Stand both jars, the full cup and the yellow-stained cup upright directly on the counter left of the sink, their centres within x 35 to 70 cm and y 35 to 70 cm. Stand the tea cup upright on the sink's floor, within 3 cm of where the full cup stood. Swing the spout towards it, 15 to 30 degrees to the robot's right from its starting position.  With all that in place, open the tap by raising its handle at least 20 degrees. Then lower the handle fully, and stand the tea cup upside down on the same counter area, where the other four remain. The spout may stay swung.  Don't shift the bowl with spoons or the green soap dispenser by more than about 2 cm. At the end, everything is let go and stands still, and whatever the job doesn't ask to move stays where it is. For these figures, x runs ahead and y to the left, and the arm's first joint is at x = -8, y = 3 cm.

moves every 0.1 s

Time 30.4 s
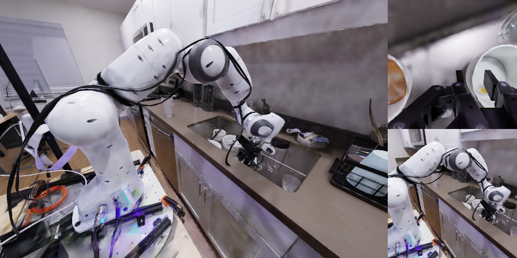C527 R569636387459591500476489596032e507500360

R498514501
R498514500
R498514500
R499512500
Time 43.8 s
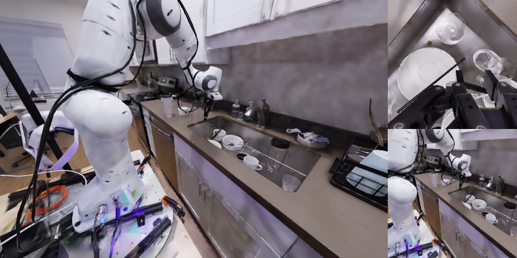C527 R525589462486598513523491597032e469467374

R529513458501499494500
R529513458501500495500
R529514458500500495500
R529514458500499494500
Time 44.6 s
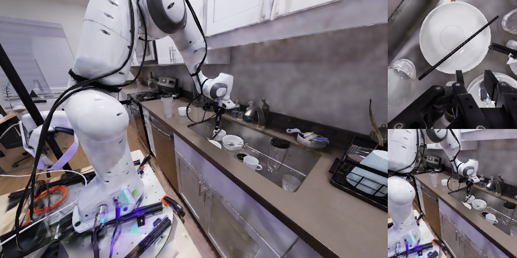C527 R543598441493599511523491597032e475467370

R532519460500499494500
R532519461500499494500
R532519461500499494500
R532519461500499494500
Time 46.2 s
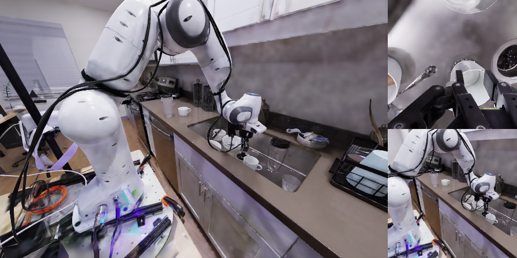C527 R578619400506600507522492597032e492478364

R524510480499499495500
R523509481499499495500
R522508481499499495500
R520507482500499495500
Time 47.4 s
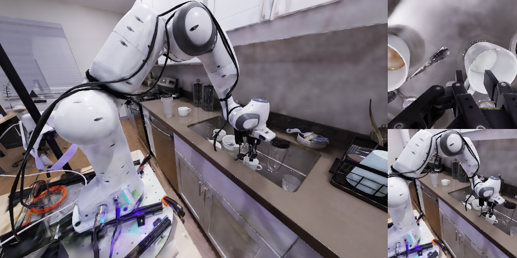C527 R586623391509599506522492597032e497483362

R508501494500499497500
R507501496500499497500
R506500496500499497500
R505500496
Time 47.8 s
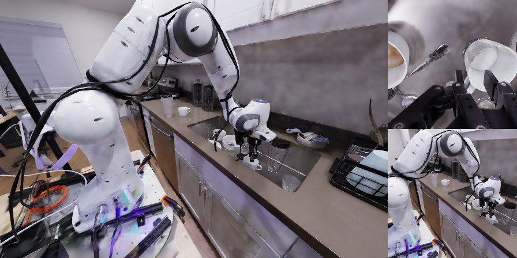C527 R587623391510599507521491597032e497483362

R503500496
R502500496
R500500498
hold
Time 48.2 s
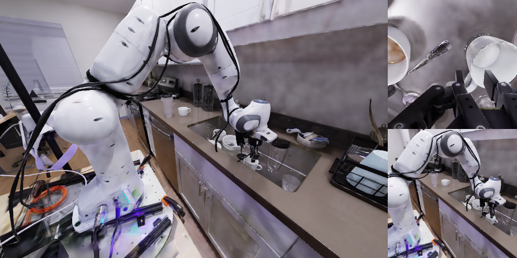C527 R588624390511599506520491598032e497483361

hold
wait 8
R500506502
R502512503
R505524505
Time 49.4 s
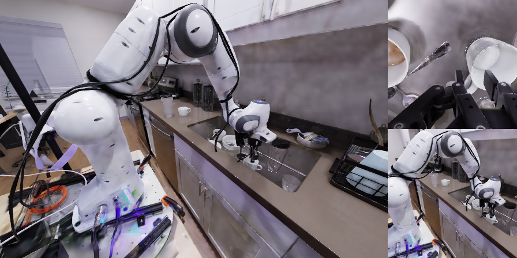C527 R588625390511599506520492598032e498484362

R507532506
R509530507
R511529508
R511525508
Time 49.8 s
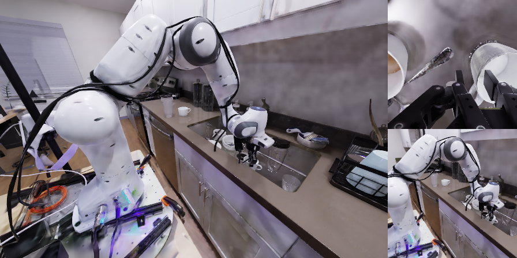C527 R588633390511599505520493598032e500489364

R511522508
R510519508
R510516507
R509514507
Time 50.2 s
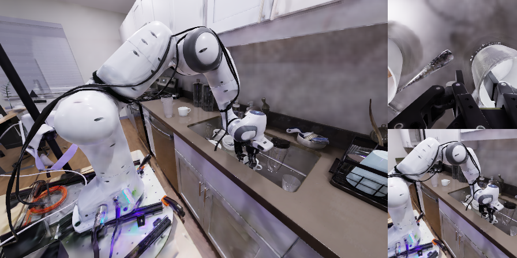C527 R588638391511599505520493598032e502494365

R509513507
R509513507
R509513507
R508511506
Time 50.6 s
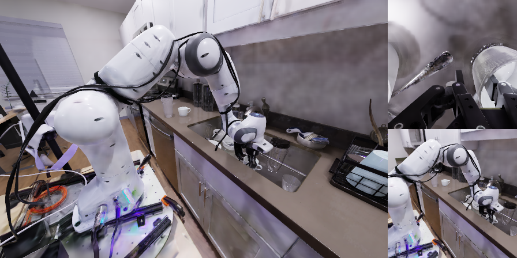C527 R589641391511599505520493598032e503496365

R507508506
R507505505
R507503505
R507502505
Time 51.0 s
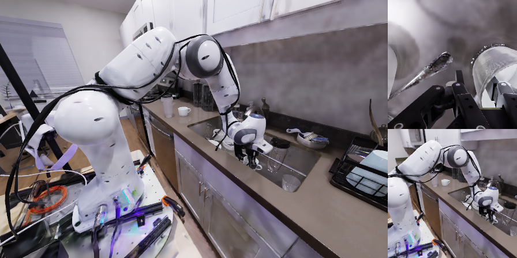C527 R589642391512599505520493598032e503497365

R506502505502501499468
R505502504502501500468
R503502503501500500470
R502502501501500500479
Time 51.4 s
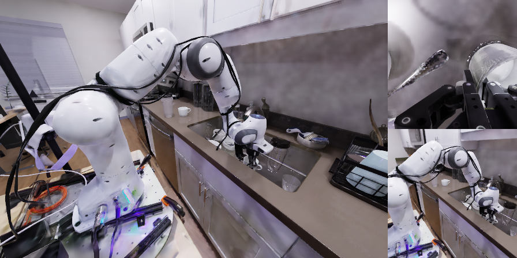C527 R591642392512599506521491597008e504498365

R501501500500500500489
R499501499500500500495
R499501499500500500495
R499501499500500500495
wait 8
R499492499
R499484499
R499471499
R499458499
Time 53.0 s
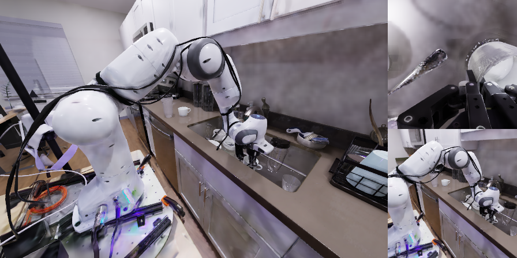C527 R591642393512599507521491597005e504498364

R498442499
R497428499
R492415501499499501495
R489429500
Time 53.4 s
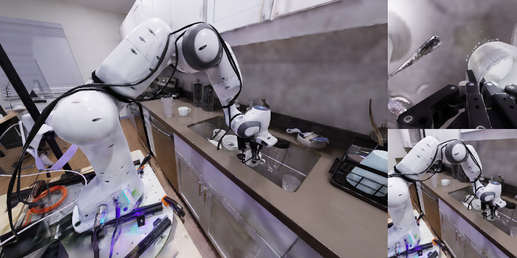C527 R593629394513599508521489597005e501490363

R484426501498498502495
R473430510497495502495
R464429519497492501495
R458436526497491501495
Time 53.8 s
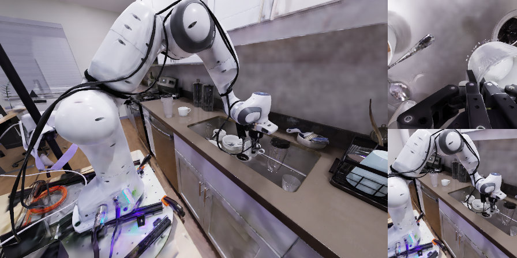C527 R590614399512599509516489598005e494480362

R456443529498492501495
R457451526498492501495
R459457524498493501495
R461461525498493500495
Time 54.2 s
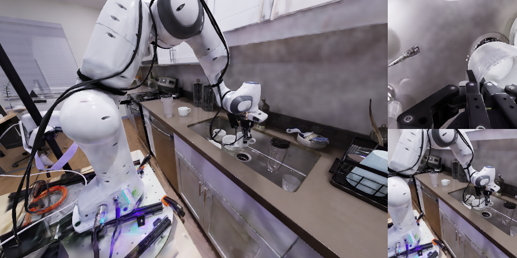C527 R580605409511599511507489599005e487472363

R462463526498494500495
R462465530498494500495
R462466532498494501495
R463468532498494501495
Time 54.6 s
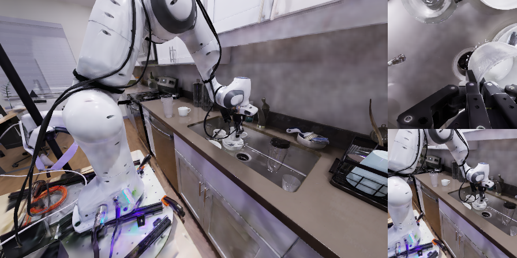C527 R570600420510599512498489599005e482469364

R464470533499494500495
R466472533499494500495
R466474533498494500495
R467475533498495500495
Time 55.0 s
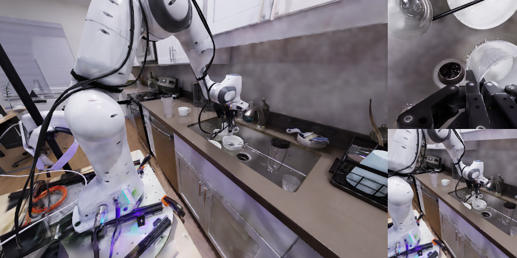C527 R561598432508599513490488599005e478467367

R468475534498495500495
R470475534498495499495
R471474535498494499495
R472474537498494499495
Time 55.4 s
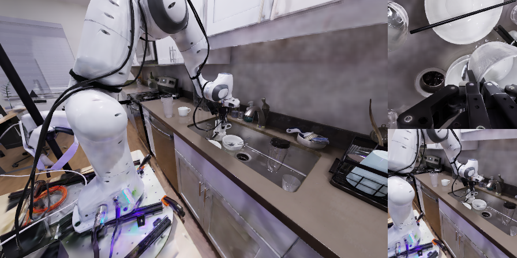C527 R552596443507599514483488598005e475467369

R473474537499494499495
R474474538499495499495
R475476538498495499495
R476477538498495499495
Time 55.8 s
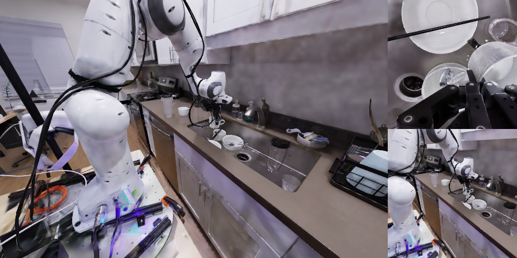C527 R543594455506599515475486596005e473467372

R476478540498494499495
R477480541498494499495
R478482542498494499495
R478483542498495499495
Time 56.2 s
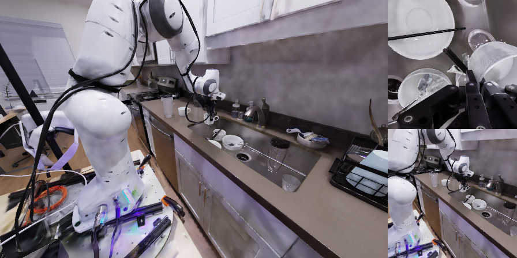C527 R535592466504599516467486593005e471468375

R479483543498495498495
R479483543498495498495
R479482543498495498495
R478482544498494498495
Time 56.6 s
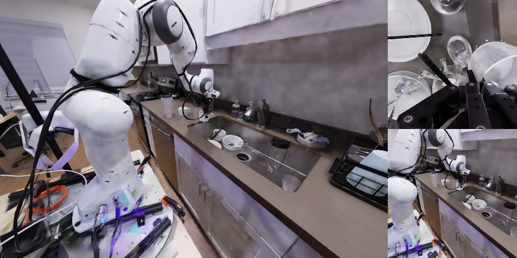C527 R527590479502598517460485591005e469471379

R479482543498494498495
R479482544498495498495
R479482544498495498495
R480482544498495498495
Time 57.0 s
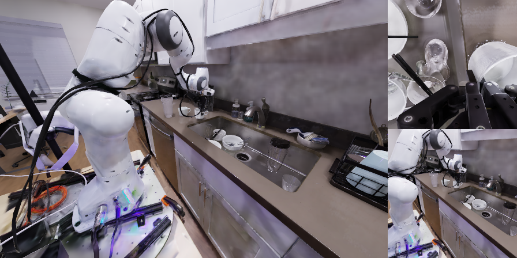C527 R518589490500598518453485587005e468475384

R480484543498495498495
R482485540498495497495
R486487535498496497495
R493494525498498497495
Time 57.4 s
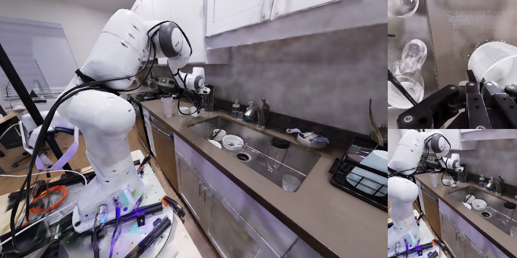C527 R512589501499598518448484584005e467479388

R498499517498500497495
R502502510498501497495
R503501507498501497495
R504498506499502497495
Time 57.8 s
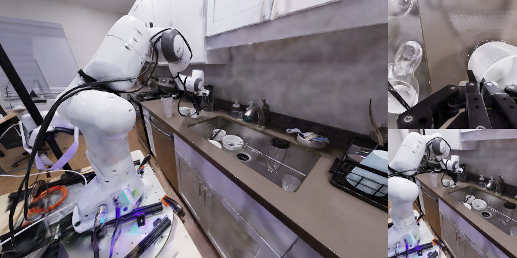C527 R511593503498599517447485583005e468483391

R504495506499502497495
R504494506500502497495
R504496505500502497495
R505499503500502497495
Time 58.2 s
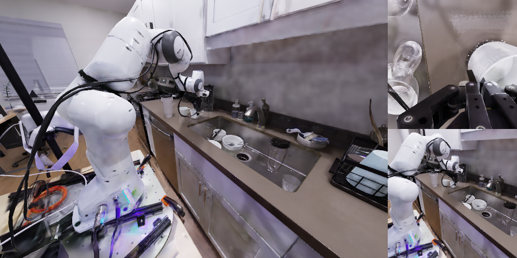C527 R511594503498599517447485583005e468484391

R504499503499502497495
R504499502499501497495
R504499502499501497495
R504499502499501497527
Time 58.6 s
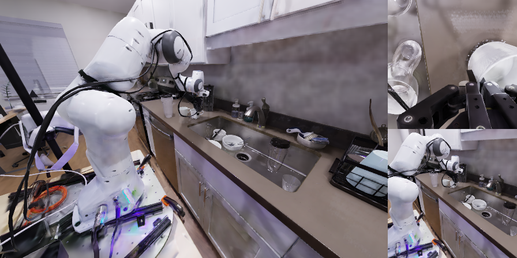C527 R511594503499598517447485583005e468484391

R504499502499501497527
R504499502499501497526
R503498502499502497517
R502497502499502498508
